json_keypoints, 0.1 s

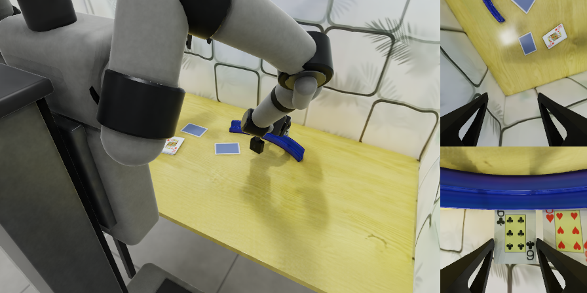R 546 -173 95, 83 -24 -50, 28 96 0, 60. L 555 140 303, 1 0 -100, -91 43 -1, 75. Camera -262 -383 644, 68 37 -63, 48 -88 0
{"right": {"points": [446.2, -144.0, 155.3, 534.6, -211.4, 94.9, 556.8, -134.4, 94.5]}, "left": {"points": [554.7, 139.8, 423.4, 512.4, 160.1, 303.1, 598.5, 119.7, 303.6]}}

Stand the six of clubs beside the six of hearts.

{"right": {"points": [446.2, -146.4, 152.6, 536.5, -209.3, 92.3, 556.3, -139.0, 92.8]}, "left": {"points": [554.7, 139.7, 423.4, 511.9, 160.2, 303.1, 599.0, 119.3, 303.6]}}
